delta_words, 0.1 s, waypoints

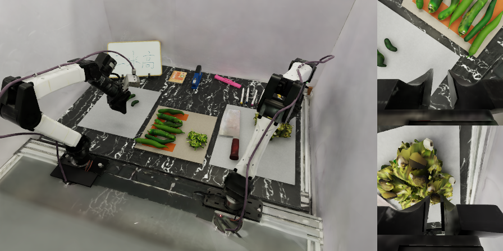R 409 749 754, 9 99 10, 88 -3 -48, 22. L -276 699 773, 55 82 17, 30 0 -96, 28. Camera 829, -1 72 69, 100 1 0

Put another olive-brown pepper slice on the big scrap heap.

R left 3 away 7 tipaway 2 ccw 2 close 4 L right 0 tipaway 0 open 1
